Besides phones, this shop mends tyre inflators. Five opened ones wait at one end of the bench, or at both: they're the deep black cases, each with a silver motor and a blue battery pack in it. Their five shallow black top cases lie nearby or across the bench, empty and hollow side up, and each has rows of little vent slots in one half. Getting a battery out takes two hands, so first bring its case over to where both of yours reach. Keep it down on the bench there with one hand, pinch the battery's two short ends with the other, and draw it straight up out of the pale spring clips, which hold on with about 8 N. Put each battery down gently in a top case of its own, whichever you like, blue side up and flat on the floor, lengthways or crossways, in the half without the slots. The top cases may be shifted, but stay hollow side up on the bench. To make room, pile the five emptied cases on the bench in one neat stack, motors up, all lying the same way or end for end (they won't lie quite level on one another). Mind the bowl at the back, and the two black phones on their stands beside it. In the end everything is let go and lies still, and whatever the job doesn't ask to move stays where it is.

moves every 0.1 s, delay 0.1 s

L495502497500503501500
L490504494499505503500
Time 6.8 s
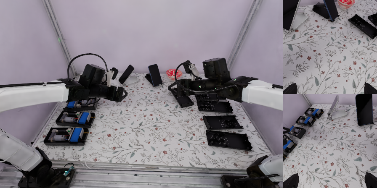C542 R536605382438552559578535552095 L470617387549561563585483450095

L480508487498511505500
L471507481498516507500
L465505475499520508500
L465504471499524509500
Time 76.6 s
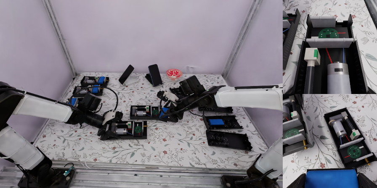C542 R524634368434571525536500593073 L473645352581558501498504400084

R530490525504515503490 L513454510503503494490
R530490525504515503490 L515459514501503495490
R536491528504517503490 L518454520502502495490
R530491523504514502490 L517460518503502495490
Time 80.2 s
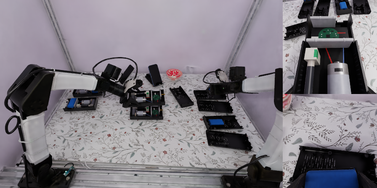C542 R606642423492567574599499512073 L495629387584554506499512401084

R524490520507511499490
R520487519507510499490
R517486517507508499490
R514487516507507499490
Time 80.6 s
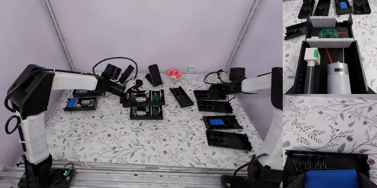C542 R610644425496567574600498507073 L495629387584554506499512401084

R514490514507507499490
R513493513506506499490
R513494513506506499490
R512492512506506499490
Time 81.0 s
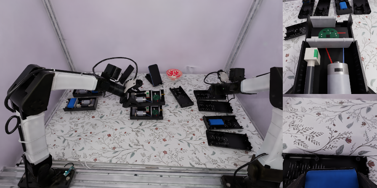C542 R611646426497567574600498505073 L495629387584554506499512401084

R511489511506506499490
R510486510506506499490
R510486510506505499490
R510486509505505499490
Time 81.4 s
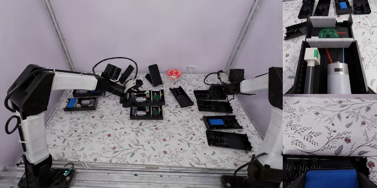C542 R611646427498566575600498505073 L495629387584554506499512401084

R509487509505505499490
R509488508505504499490
R507489507504503499490
R504491506503502500490
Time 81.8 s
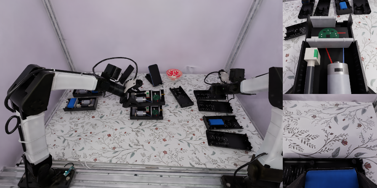C542 R613645428500565576600498502073 L495629387584554506499512401084

R502494503
R499497501
hold
R498501498
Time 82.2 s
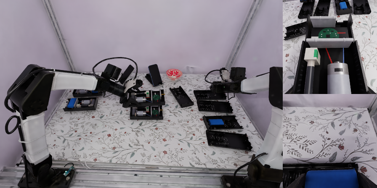C542 R614643429502563578600498500073 L495629387584554506499512401084

R499501499
R499501499
R499501499
R499501499
R499501499
R499501499
R499501499
hold
R499501498
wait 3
R501506498 L500509500499500501490
R502511497498500500490 L500518500497500502490
R502515497497500500490 L500528500495500503490
R502519496496500500490 L499534500493500504490
R502520496496500500490 L499529499494500504490
R502524495495500500490 L499523498495500503490
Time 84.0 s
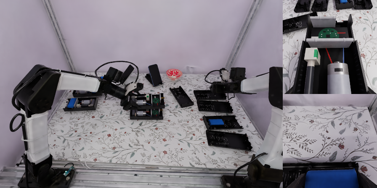C542 R614644429502563577600498500073 L495636387582556504499507400084

R502524495495500500490 L499517498496500502490
R502522495495500500490 L499513498497500502490
R502522495495500500490 L499513498497500502490
R502520495496500500490 L498513498497500502490
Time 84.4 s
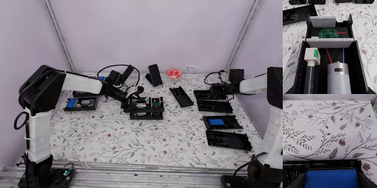C542 R614647429501565576600498500073 L495641387581558502499504400084

R502520495496500500490 L498513498497500502490
R502519496496500500490 L499512498497500502490
R502520495496500500490 L498512498497500502490
R502520495496500500490 L498512498497500502490
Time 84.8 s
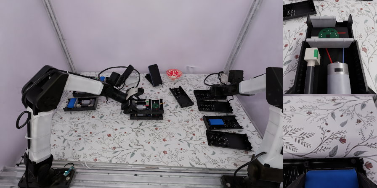C542 R614650428501567574600498500073 L495644387580560500499502400084

R501518496496500500490 L499510498
R502515496497500500490 L499507498
R502513496 L499505498
R501512497 L499503499
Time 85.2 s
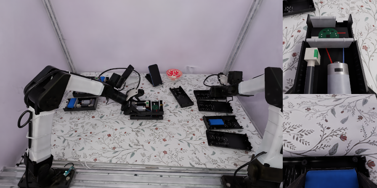C542 R614651428501568574600499500073 L495645387580560500499501400084

R501511497 L499504498
R501511497 L499504498
R501510497 L499503498
R501508497 L499503498
R501504498 L499503499
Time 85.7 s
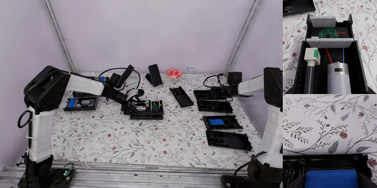C542 R614653428501569572600499499073 L495645387580560500499501400084

R500502498 L499503499
L499503499
L499503498
L499503499
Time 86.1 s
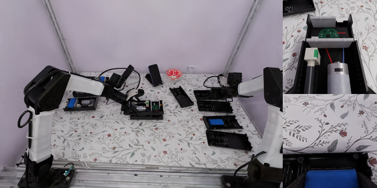C542 R615654427501569572600499499073 L495645387580560500499501400084

L499503499
L499503499
L499503499
L499503499
L499503499
L499503499
L499503499
L499502499
L499502499
L499502499
L499502499
L499502499
L499502499
R500500499499500500514 L499502499499500501514
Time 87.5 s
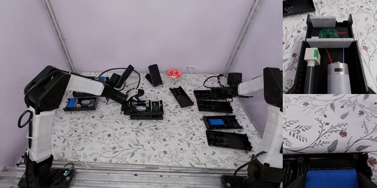C542 R615654427501569573600498500073 L495646387580560500499501400084

R500500500499500500507 L499502499499500501511
R500500500499500500506 L499502499499500501509
hold
L500495501
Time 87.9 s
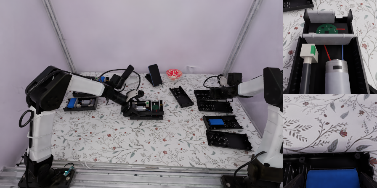C542 R615654427501569572600498500081 L494648386579561498499498400093

L501494502
L501494502
R501490503503500500500 L501487502503500498500
R501483504504500499500 L502480503505500497500
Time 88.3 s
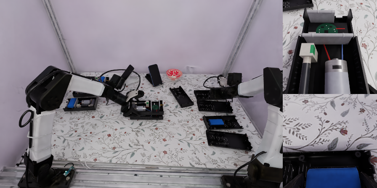C542 R615655427501570572600499500081 L494648386579561498499498400093

R501473506506500499500 L502471503507500496500
R501464507508500499500 L502463504508500494500
R501450507508500499500 L502459504509500494500
R501441506507500499500 L502459503508499495500
R501450505505500499500 L501469503506499496500
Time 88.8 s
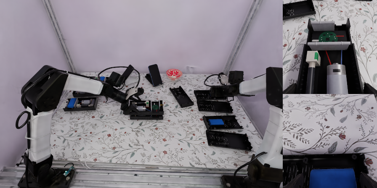C542 R615649427502568573600498500081 L495642387581559500499502400093

R500456505504500499500 L490474499504496498500
R500465503 L479476495503492499500
R500477501 L465479491502487500500
R501481501 L457480492502483500500
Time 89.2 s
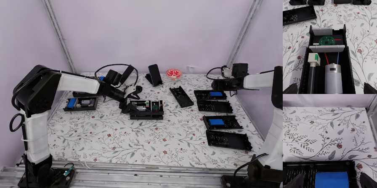C542 R615639428502567575600498500081 L490637383581559504502503400093

R500483502 L456483495503481499500
R500483503503500500500 L456486499503480499500
R500482504504500500500 L456489501503479500500
R501482505504500500500 L459489504503480500500
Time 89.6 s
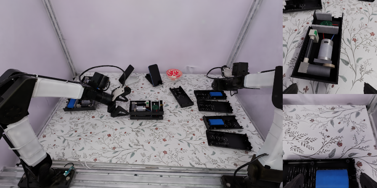C542 R615639427502568574600498500081 L478636379578561514516502401093

R501482505504500499500 L458489507503478500500
R500486504504500499500 L456490510503476500500
R500494502 L463492511502479500500
L462492516502478500500
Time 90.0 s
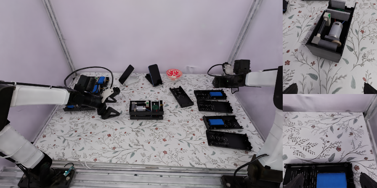C542 R615633429502565576600498500081 L463635378572563530537503407093

R501504500 L461492520501476500500
R500504500 L469495517501480500500
R500504500 L468494522501478500500
R500504500 L469494527501477500500
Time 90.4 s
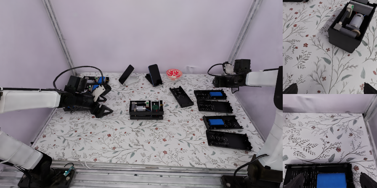C542 R615633429502565576600498500081 L454634381565564541552502414093

R500504500 L465495537500473500500
R500504500 L464494544501471501500
R500505499 L475492537502477500500
R500505499 L479490544502477500500
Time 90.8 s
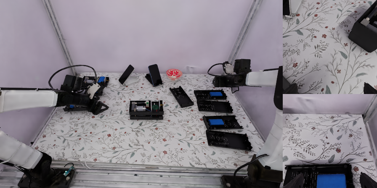C542 R615633429502564577600497500081 L444636388552568552571500429093

R500506499 L479485550503476499500
R499506498 L482483548505479499500
R499506498 L479485550504477499500
R500506498 L477486550504476499500
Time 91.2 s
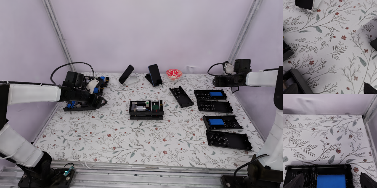C542 R615633429502564577600497500081 L439636397541570558582500442093

R500505498 L480485546504479499500
R500504499 L477485548504477499500
R499504499 L476486548503476499500
R500503500 L479487543503478499500
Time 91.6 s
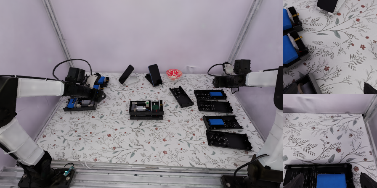C542 R615633429502564577600497500081 L435636408530570564591500457093

R500503500 L476489545502477499469
L474491544501475499469
L476490539501478499479
L474490541501476499500
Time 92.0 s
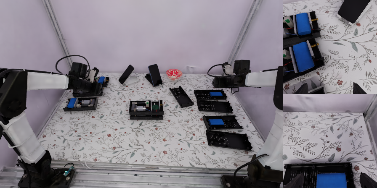C542 R615634429502565576600498500081 L430635420519571568597499475063

L473491539500476499500
L476491537501478500500
L477497534501479500500
L478502526501481500500
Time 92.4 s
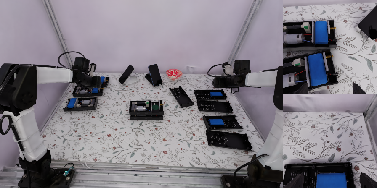C542 R615634429502565576600498500081 L425635429507572569600499491063

L480504524501483500500
L482502523502485500500
L484498521503487500500
L487496517504490500500
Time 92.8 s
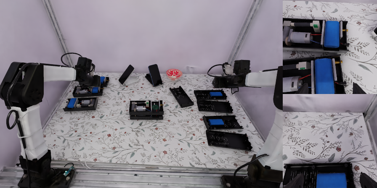C542 R615634429502565576600498500081 L422639434500574567600498502063

L489497514504492500500
L490498512504493500500
L491500512504494501500
L491500513505494501500
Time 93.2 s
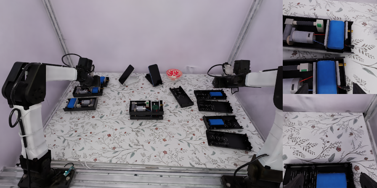C542 R615634429502565576600498500081 L421641434498575566600498505063

L492497513505494501500
L492494513506494500500
L493492513506495500500
L493491513506495500500
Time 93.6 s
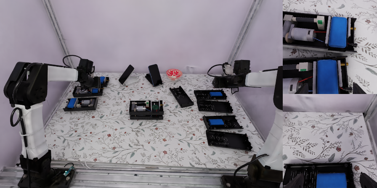C542 R615634429502565576600498500081 L421643434497576565600499505063

L493491513506495500500
L493491513506495500500
L494491512506496500500
L496491510505497500500
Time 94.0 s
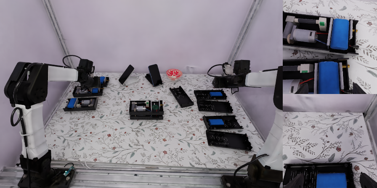C542 R615634429502565576600498500081 L420643436496574567600499508063

L498492507504498500500
L500494504
L501498501
hold
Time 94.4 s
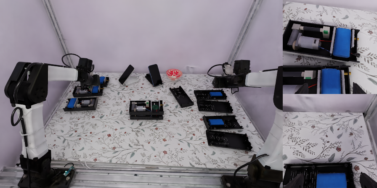C542 R615634429502565576600498500081 L419640438494571570599498510063

L501502498
L501502498
L501502498
L501501498
L501502498
L501501498
L501502498
L501502498
L501502498
L501501498
L500501498
L500501499
L500501499
L500502498
L501505498498500501500
L503508497
L502515497496500501500
L500520497495500501500
L500521497495500501500
L500520497495500501500
L500516497496500501500
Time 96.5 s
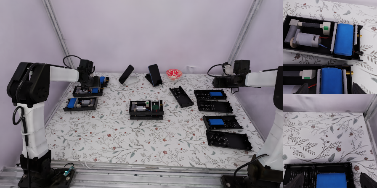C542 R615634429502565576600498500081 L419644438494573568599499510063

L500515497496500501500
L500515497496500501500
L500516498498500501500
L500515499500500500500
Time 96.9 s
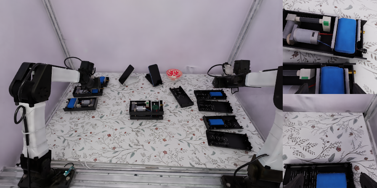C542 R615634429502565576600497500081 L419647437493575566599500511063

L500513500
L500511500
L500509500
L500508499
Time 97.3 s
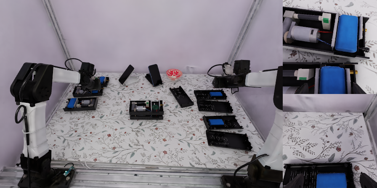C542 R615634429502565576600497500081 L419649437493575566599500511063

L500508499
L500507498
L500505499
hold
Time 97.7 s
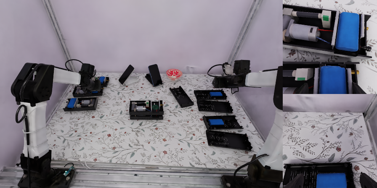C542 R615634429502565576600497500081 L419651437493575566599500511063

hold
hold
hold
hold
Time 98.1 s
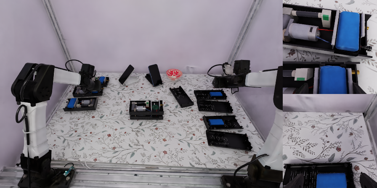C542 R615634429502565576600497500081 L419651437493574566599500511063

L500500500500500500480
L500500500500500500480
L500500500500500500487
L500500500500500501494
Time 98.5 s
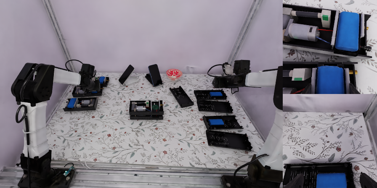C542 R615634429502565576600497500081 L419651437493574566599499510050

L500500500500500501494
L500500500500500500494
L499479506505499501504
L499458512509499501500
L499438511509499501500
L498419510509499501500
L498420510509499501500
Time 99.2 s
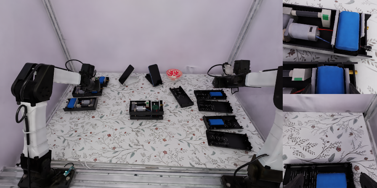C542 R615634429502565576600497500081 L419650436493576564599500510050

L499423512512499500500
L501409509514499500500
L501420508513499500500
L501427509512499500500
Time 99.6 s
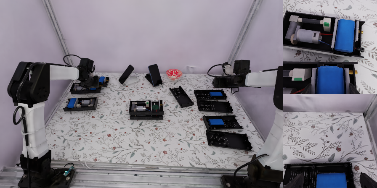C542 R615634429502565576600497500081 L419642436493577563599501510050

L503411507514499500500
L503419507513499500500
L502424508513499500500
L510427498514499499500
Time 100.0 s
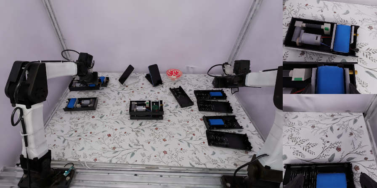C542 R615634429502565576600497500081 L419635436493577563599501510050

L518431487513499499500
L525432478512500499500
L530439471512500499500
L529450467511499499500
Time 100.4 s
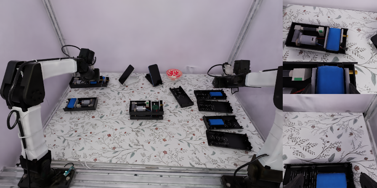C542 R615634429502565576600497500081 L427626431495575566600500507050

L525462466509498499500
L515467477508497499500
L515468478509497499500
L516465478510496499500
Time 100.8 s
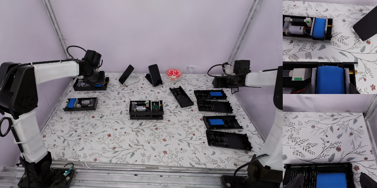C542 R615634429502565576600497500081 L436626421497576565600500505050

L520465472510496499500
L518461479511497498500
L518462479511497497500
L515465477510496498500
